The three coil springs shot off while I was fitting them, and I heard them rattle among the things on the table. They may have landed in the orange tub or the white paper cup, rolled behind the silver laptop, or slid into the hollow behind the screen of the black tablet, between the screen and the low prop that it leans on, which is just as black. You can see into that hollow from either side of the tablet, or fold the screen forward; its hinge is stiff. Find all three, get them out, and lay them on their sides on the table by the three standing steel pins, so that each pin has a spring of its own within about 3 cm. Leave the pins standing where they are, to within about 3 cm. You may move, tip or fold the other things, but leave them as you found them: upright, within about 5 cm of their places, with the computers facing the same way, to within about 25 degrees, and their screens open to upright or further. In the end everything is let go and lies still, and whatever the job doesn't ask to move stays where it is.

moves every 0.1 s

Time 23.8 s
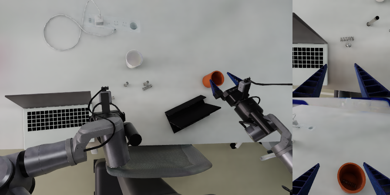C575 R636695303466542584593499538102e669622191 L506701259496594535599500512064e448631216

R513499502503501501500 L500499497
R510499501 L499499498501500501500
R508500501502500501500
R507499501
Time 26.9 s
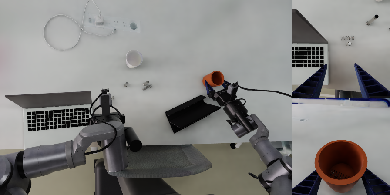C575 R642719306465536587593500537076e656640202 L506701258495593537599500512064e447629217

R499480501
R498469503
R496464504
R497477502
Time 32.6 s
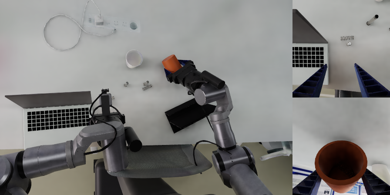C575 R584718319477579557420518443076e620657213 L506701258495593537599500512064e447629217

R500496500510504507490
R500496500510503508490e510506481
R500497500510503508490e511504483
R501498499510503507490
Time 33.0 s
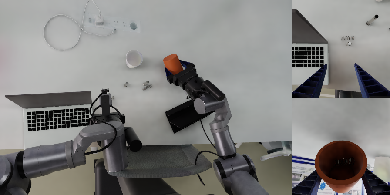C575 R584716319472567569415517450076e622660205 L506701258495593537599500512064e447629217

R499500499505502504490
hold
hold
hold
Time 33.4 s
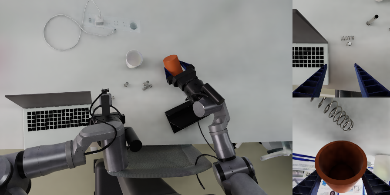C575 R584716319472564571414516451076e622661203 L506701258495593537599500512064e447629217

hold
hold
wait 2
R500496500502497497490
R500491500503493493490
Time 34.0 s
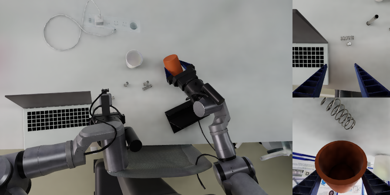C575 R584715319472564571416519449076e623660203 L506701258495593537599500512064e447629217

R501486500505490489490
R501483501506488487490
R501485501506487486490
R502486502506487486490
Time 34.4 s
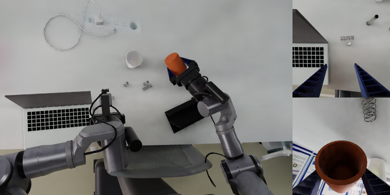C575 R585710319472564571431538439076e629657205 L506701258495593537599500512064e447629217

R503490502506487486490
R504492503506487487490
R507493505507487487490
R510494508507487486490
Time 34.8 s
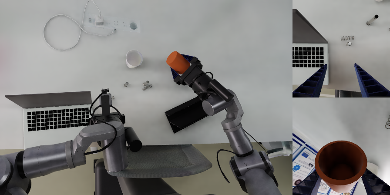C575 R588706321471564572452555432076e636652209 L506701258495593537599500512064e447629217

R514496508506487486490
R515496508506488486490
R517498507507488486490
R516499504507487486490
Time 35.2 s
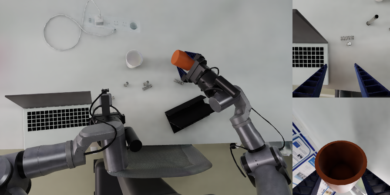C575 R593705324471563572478569431076e643646213 L506701258495593537599500512064e447629217

R519500501507488486490
R518500499507488486490e513488500
R519501495506488486490
R521501493507489487490
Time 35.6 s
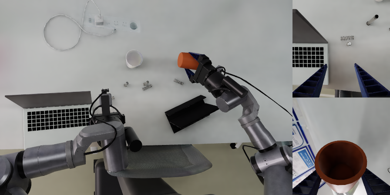C575 R601705323471562573504577437076e649640214 L506701258495593537599500512064e447629217

R522501490507488486490
R521503486507488486490
R523503485507488486490
R522503484507488487490
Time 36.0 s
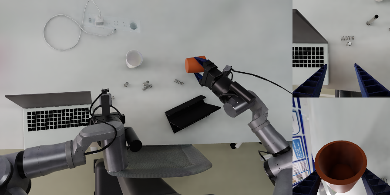C575 R611705318470560575530580448076e656633211 L506701258495593537599500512064e447629217

R523503484507488486490
R523503484508488486490
R523502484508489486490
R523503484508489486490
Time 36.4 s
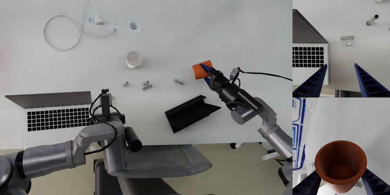C575 R620705313470557577553577464076e662626209 L506701258495593537599500512064e447629217

R521503485508489487490
R522505485508489486490
R522503489509489486490
R522505490508490486490e505492497
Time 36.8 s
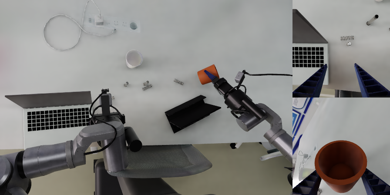C575 R628706308468553578572567484076e665621207 L506701258495593537599500512064e447629217

R521505493508490485490
R518503497509490486490
R518503499510490486490
R518504500510491486490
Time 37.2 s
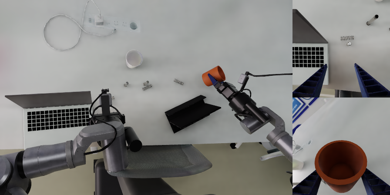C575 R635707307467549581586551504076e665621206 L506701258495593537599500512064e447629217

R516506499510491486490
R516506500510491486490
R513506500510492486490
R510507500510492485490
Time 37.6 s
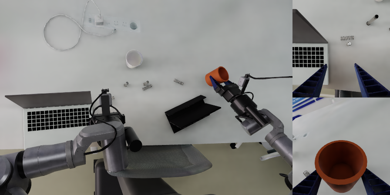C575 R640709307466544583593530522076e664625205 L506701258495593537599500512064e447629217

R505510498511492486490
R504511498511493486490
R503515496511493486490
R503516497511493486490
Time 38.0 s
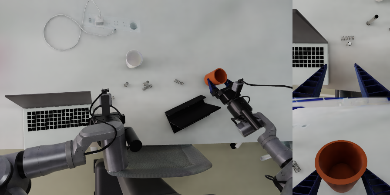C575 R641714307465537586593505536076e660633203 L506701258495593537599500512064e447629217

R503517497506497492490
R503516498
R502511499
R501507499
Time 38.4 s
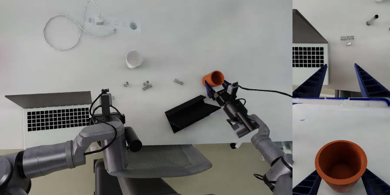C575 R642719306466536587593500537076e656638204 L506701258495593537599500512064e447629217

R501502500500500500528
R500501500500500500528
R500501499500499500520
hold
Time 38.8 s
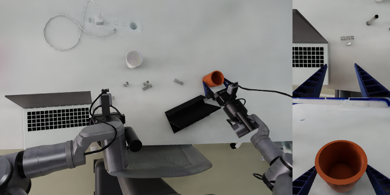C575 R642720306465536587593500537102e656639205 L506701258495593537599500512064e447629217

hold
hold
hold
R500486499498500499500
R500472498497500498500
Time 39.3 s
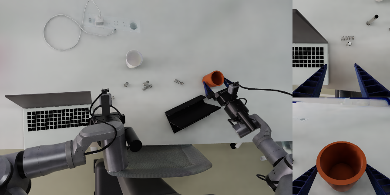C575 R642717306466538586593500537102e659635203 L506701258495593537599500512064e447629217

R500463499497500498500
R496466497496499499500
R498465497495499499500
R499465497495500499500
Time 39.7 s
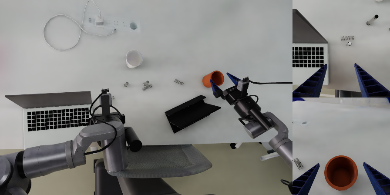C575 R642702305467544583593500537102e667622199 L506701258495593537599500512064e447629217

R499479498e508483493
R498494499
R500502499
hold
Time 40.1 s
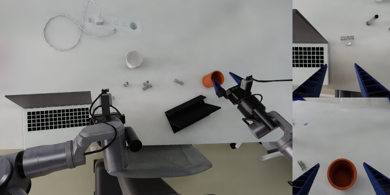C575 R642699305467546583593500537102e669619197 L506701258495593537599500512064e447629217

hold
R495500499498503499500
R489499498496505499500
R477497497493508499491
R472497497490512498491
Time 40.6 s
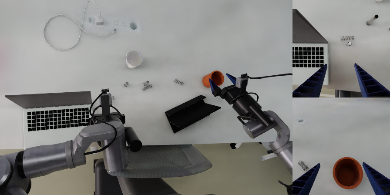C575 R637700304477554581596500528097e667626193 L506701258495593537599500512064e447629217

R467495497490513499494
R469495498490513499500
R469500497490513500488
R470501499490512500488
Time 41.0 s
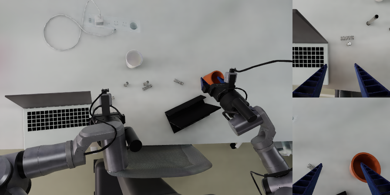C575 R625701302493567574600501508087e657641194 L506701258495593537599500512064e447629217

R471506497489512501492
R472508497488512502500
R473511496488511502491
R476511498488512501491
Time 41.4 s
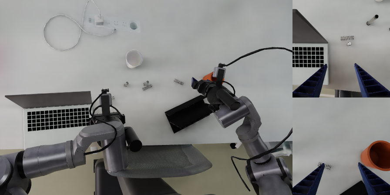C575 R616704300502578563600503492079e648647204 L506701258495593537599500512064e447629217

R476512497488512501494e465512527
R476512497488512502500e464509526
R486508498493507502500
R489506499494506501500
